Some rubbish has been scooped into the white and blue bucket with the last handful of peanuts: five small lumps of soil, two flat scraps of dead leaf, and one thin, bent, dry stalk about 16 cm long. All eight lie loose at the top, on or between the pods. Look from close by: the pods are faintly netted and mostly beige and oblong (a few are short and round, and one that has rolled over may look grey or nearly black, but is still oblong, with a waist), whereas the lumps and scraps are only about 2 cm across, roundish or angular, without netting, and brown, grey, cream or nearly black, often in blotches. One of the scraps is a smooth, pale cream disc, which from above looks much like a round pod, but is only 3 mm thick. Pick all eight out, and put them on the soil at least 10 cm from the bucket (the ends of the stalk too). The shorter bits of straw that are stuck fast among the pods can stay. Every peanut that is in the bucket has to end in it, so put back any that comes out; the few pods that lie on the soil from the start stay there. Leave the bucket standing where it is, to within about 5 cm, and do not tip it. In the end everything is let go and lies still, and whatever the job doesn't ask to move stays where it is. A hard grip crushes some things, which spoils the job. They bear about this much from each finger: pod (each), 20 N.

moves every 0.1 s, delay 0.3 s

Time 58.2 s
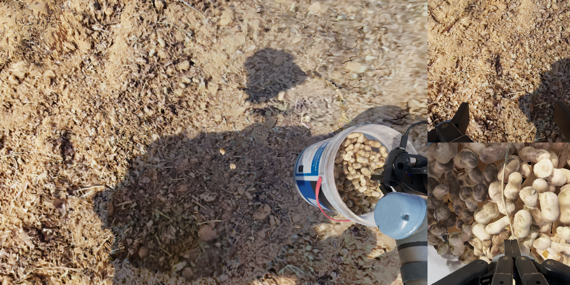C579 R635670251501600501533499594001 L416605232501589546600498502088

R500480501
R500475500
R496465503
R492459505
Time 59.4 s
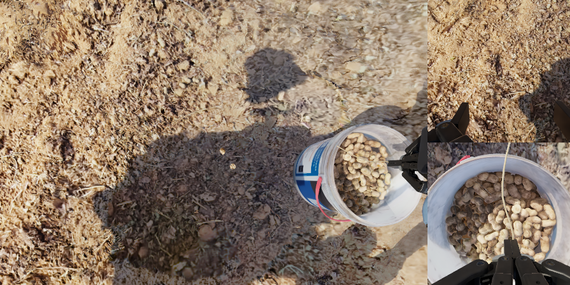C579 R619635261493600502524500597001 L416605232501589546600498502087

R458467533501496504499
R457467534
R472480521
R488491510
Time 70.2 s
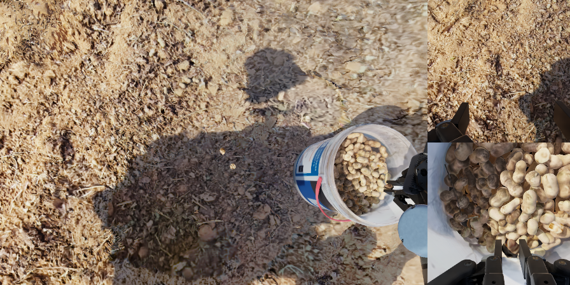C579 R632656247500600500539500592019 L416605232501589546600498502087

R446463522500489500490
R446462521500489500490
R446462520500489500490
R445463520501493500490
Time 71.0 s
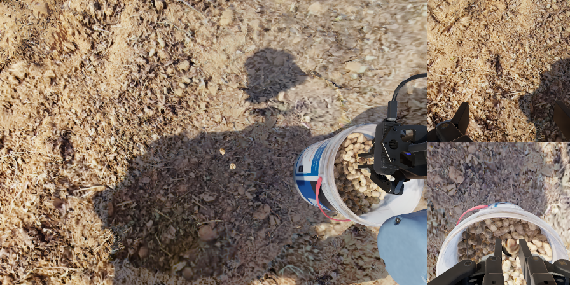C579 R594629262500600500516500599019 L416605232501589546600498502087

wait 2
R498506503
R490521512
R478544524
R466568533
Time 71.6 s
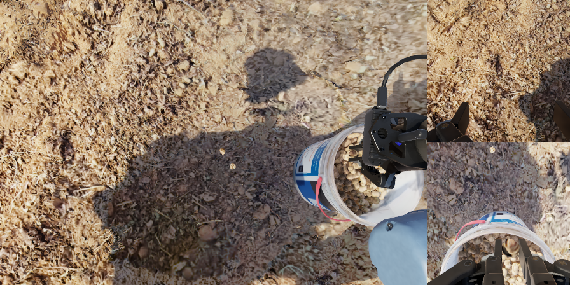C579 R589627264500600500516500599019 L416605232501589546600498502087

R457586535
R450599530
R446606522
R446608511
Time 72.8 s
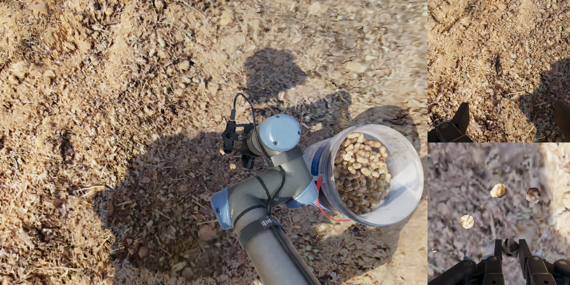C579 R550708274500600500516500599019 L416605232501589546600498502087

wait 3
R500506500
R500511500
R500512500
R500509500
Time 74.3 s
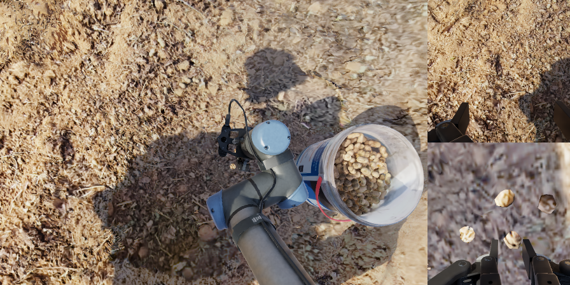C579 R550713274500600500516500599027 L416605232501589546600498502087

R509450499501497499500
R517443496502494498500
R526438494503492498500
R530440493503492498500
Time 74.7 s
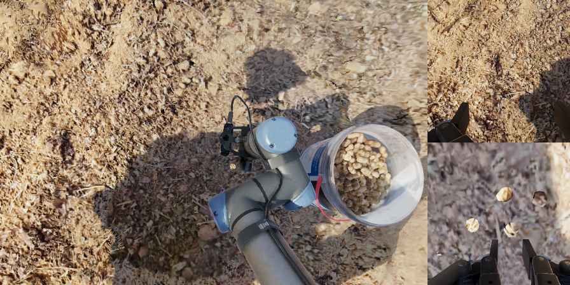C579 R551702273500600500516500599027 L416605232501589546600498502087

R533442493503493498500
R534443492503493498500
R536444492503493498500
R536444491503492498500
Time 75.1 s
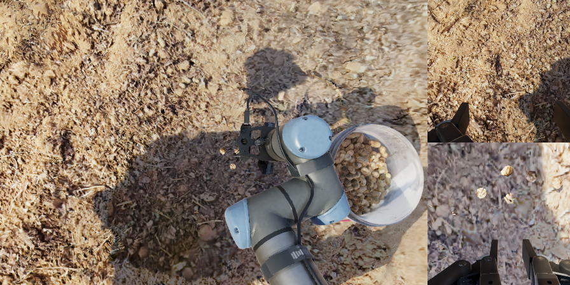C579 R561681271503600503506497600027 L416605232501589546600498502087

R538445491503492497500
R538446490503492497500
R542449490503492497500
R544450491503492498500
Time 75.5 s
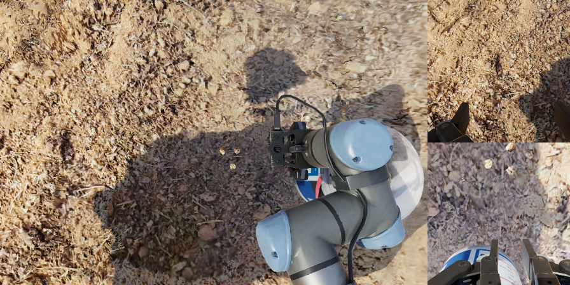C579 R573661268505600507496493600027 L416605232501589546600498502087

R549454491503492498500
R550457491503492498500
R553460491503492497500
R554461491503493497500
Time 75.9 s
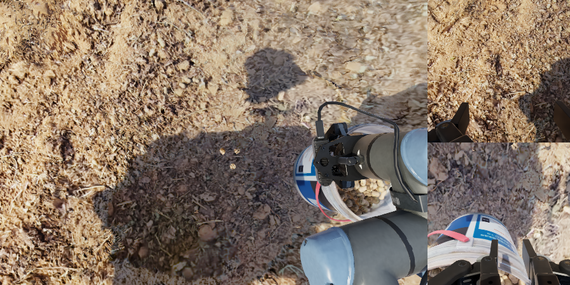C579 R589643265508599511486490598027 L416605232501589546600498502087

R555462492503493497500
R555463491503492498500
R555464491502495499500
R555464491
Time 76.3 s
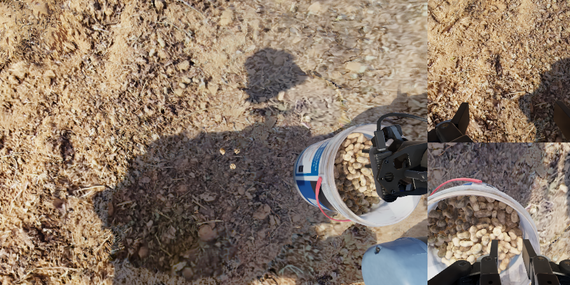C579 R608630262510598515476487596027 L416605232501589546600498502087

R536477495
R516490498
hold
hold
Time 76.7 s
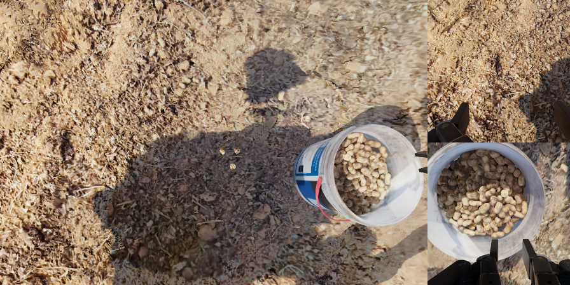C579 R627618259510598518472486595027 L416605232501589546600498502087

hold
R502506502
R508524506
R517549510
R524571511
R528583507
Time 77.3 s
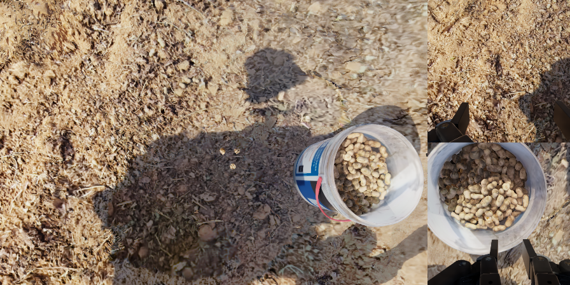C579 R628620260510598518472486595027 L416605232501589546600498502087

R528586501
R526580494
R520565491
R513543491
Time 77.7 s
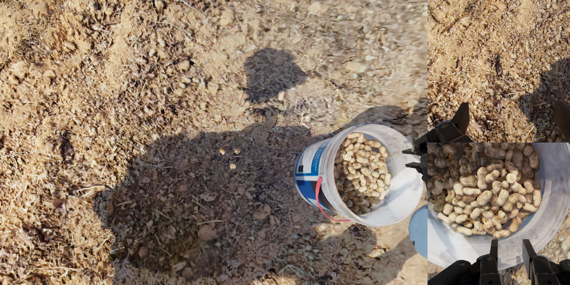C579 R637647263510598518472486595027 L416605232501589546600498502087

R506519496
R502505499
hold
hold
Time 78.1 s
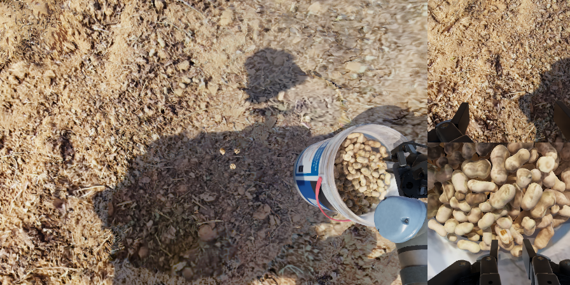C579 R642665260510598518472486595027 L416605232501589546600498502087

hold
R501503500
R501507501
R501510502
R501511501
R501510501
R501510501
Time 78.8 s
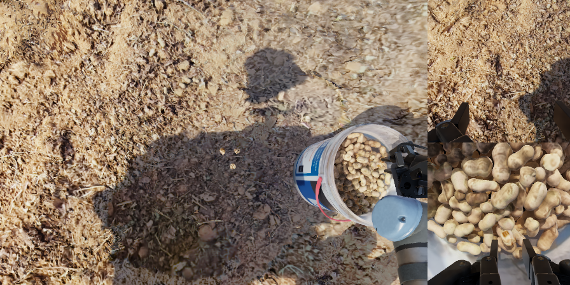C579 R643667261510598518472486595027 L416605232501589546600498502087

R501510502
R501510501
R501508501
R500505500
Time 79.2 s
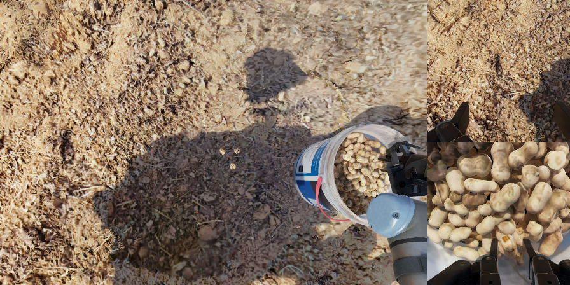C579 R643670261510598518472486595027 L416605232501589546600498502087

R500503500
R500502499
R500502500500500500482
R500501500500500500482
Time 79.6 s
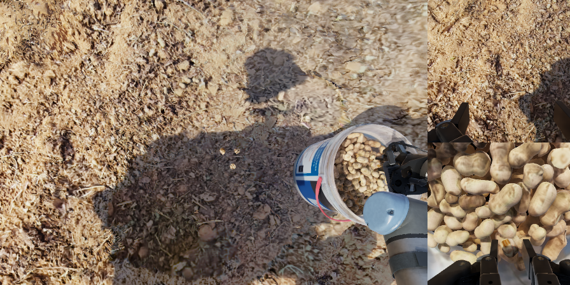C579 R643672261510598518472486595027 L416605232501589546600498502087

R500501500500500500482
R499500500500500500491
R499500500500500500491
R500500500500500500491
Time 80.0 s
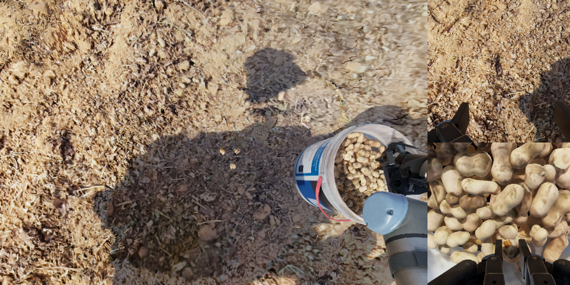C579 R643673261510598518472486595018 L416605232501589546600498502087

R500500500
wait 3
R499497499
R499494498
R498487497
R499481497
R496469496499500501490
R494462495497501502490
R477457498496502503490
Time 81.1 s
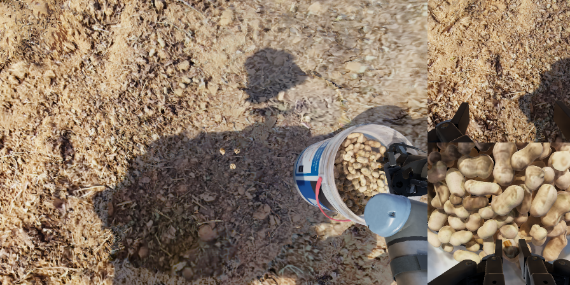C579 R643669260510598517472486595018 L416605232501589546600498502087

R462458502496502503490
R449460507496502503490
R449462510496502502490
R448464513495502502490
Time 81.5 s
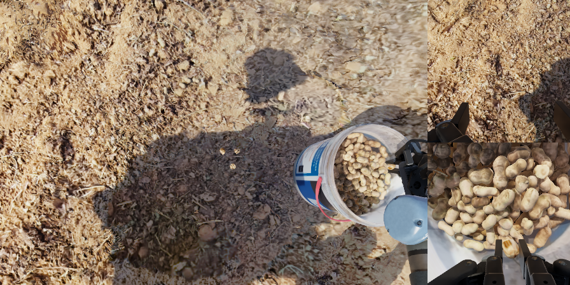C579 R633654260507599512474490596018 L416605232501589546600498502087

R448465514495502502490
R449465515496502503490
R449466516496502503490
R449466516496502503490
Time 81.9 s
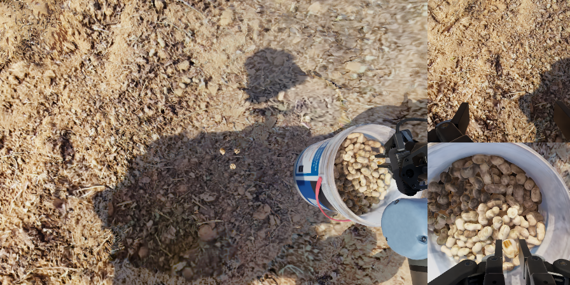C579 R617643263504600506476495597018 L416605232501589546600498502087

R448466516495502503490
R449466516497501502490
R449466517
R467478511
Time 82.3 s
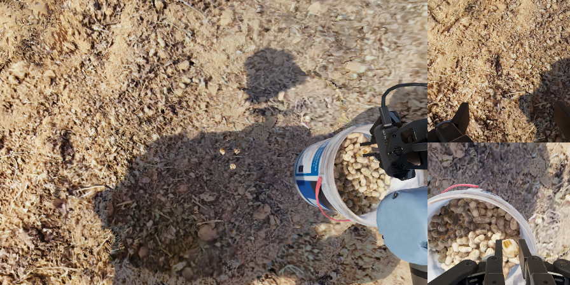C579 R598631268501600501479499598018 L416605232501589546600498502087

R486491505
hold
hold
hold
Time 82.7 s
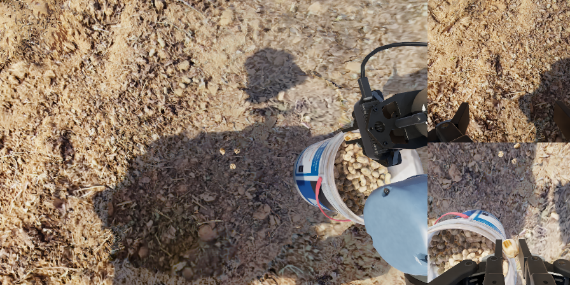C579 R585622272500600500479500598018 L416605232501589546600498502087

hold
R498506504
R492522513
R483546525
R473570534
R466589537
R460604533
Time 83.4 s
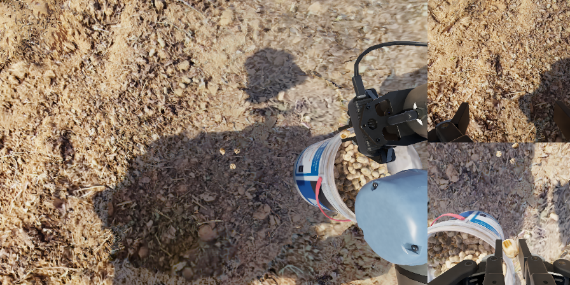C579 R582632278500600500479500598018 L416605232501589546600498502087

R458612526
R459614516
R462609506
R467599496
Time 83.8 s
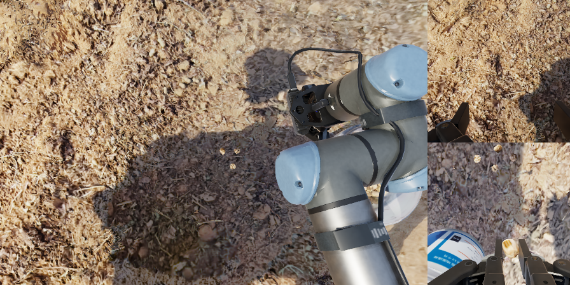C579 R569664288500600500479500598018 L416605232501589546600498502087

R473583491
R481563489
R488539492
R495517495
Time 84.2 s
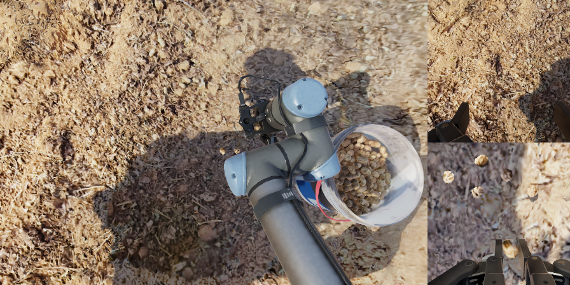C579 R557700288500600500479500598018 L416605232501589546600498502087

R498504499
hold
hold
hold
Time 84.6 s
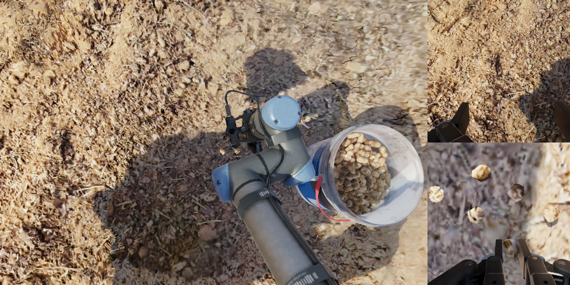C579 R554710286500600500479500598018 L416605232501589546600498502087

R499505500
R500511500
R500513500
R500510500
R500505500500500500514
R500504500500500500507
R500501500500500500507
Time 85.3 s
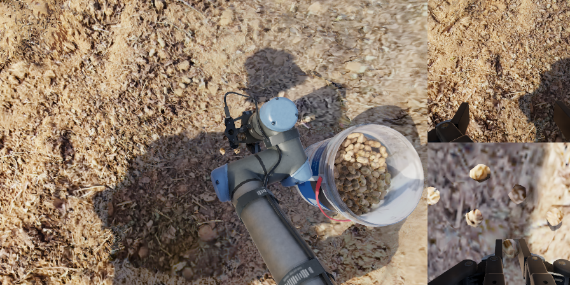C579 R554713286500600500479500598018 L416605232501589546600498502087

R500499499
R500493499
R500486500
R501473500
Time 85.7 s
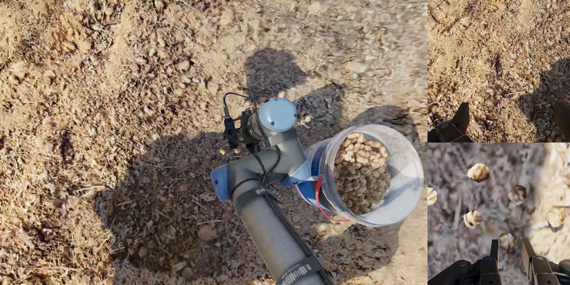C579 R554714286500600500479500598025 L416605232501589546600498502087

R502463500
R509450497500501501500
R515443494500501503500
R523438490500501504500
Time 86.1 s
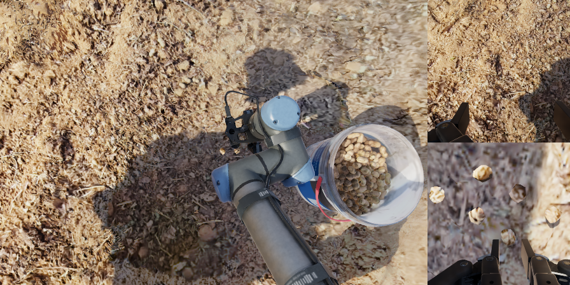C579 R555705286500600500479500598025 L416605232501589546600498502087

R527440488500501505500
R531442486500502504500
R531442486500502504500
R532443485500501504500
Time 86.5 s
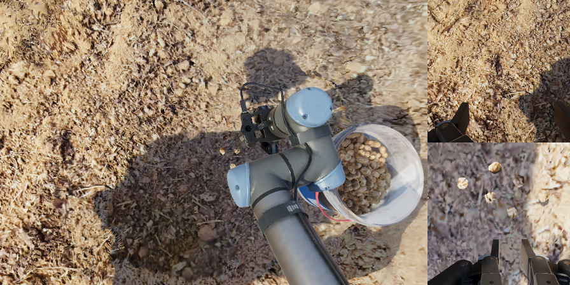C579 R563684282495600499481500598025 L416605232501589546600498502087

R533444486500501504500
R535445485500501504500
R535445485500502504500
R538448485500502505500
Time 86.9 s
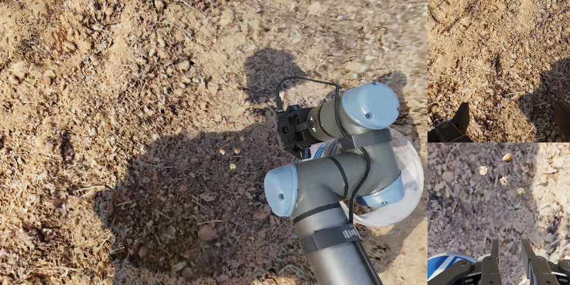C579 R573666278491600499482500598025 L416605232501589546600498502087

R541450485500502504500
R546454486499501504500
R549456487499501504500
R552460489500501504500
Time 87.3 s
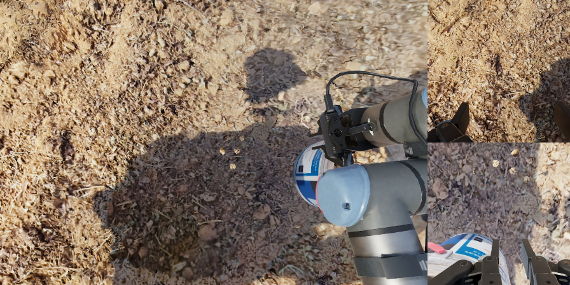C579 R587648272486599498484499599025 L416605232501589546600498502087

R553463489500502504500
R554465489
R555465489
R535478493
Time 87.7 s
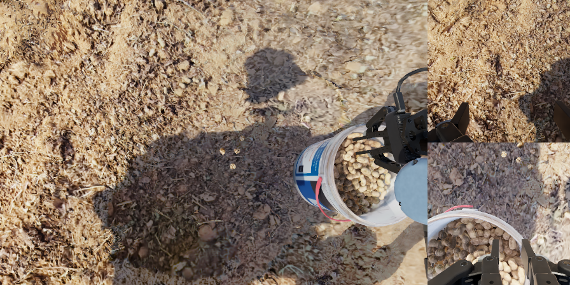C579 R607631268481598498486499599025 L416605232501589546600498502087

R516490497
hold
hold
hold
